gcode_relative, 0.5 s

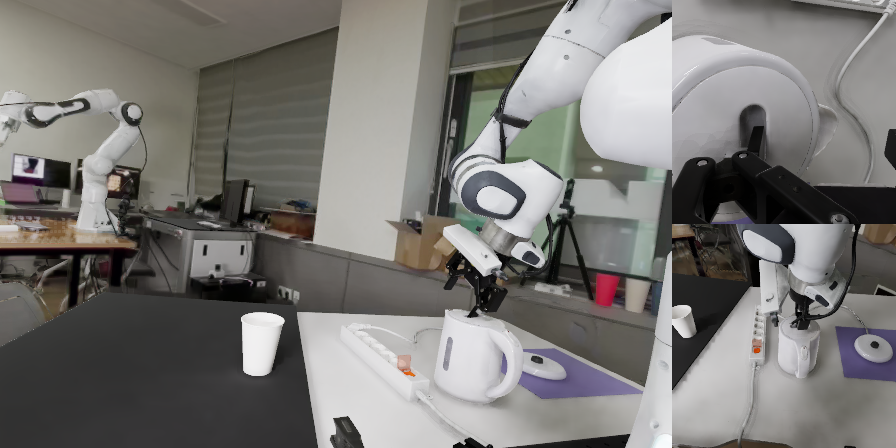R 531 -147 177, 46 9 -88, 87 16 47, 88. Camera -154 377 364, 96 -29 -5, -28 -95 12

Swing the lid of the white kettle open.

G91 G1 X2.1 Y0.2 Z-1.6 A0.0 B0.0 C0.0 S88.4
